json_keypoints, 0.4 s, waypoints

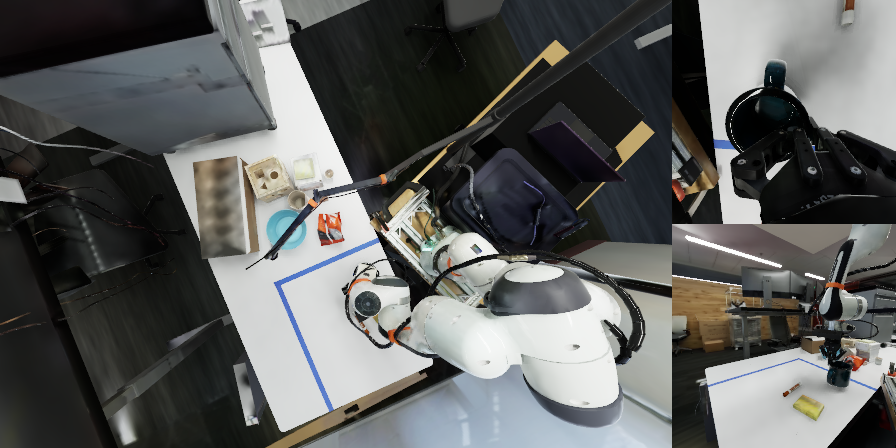R 178 304 99, 0 2 -100, 28 96 1, 13. Camera 377 223 1081, 3 -2 -100, -70 -71 0
{"arm": {"points": [178.5, 302.5, 219.2, 173.4, 288.7, 99.0, 182.7, 320.0, 99.5]}}

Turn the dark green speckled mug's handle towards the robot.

{"arm": {"points": [166.9, 311.8, 215.9, 168.0, 302.3, 95.9, 165.7, 322.2, 96.0]}}
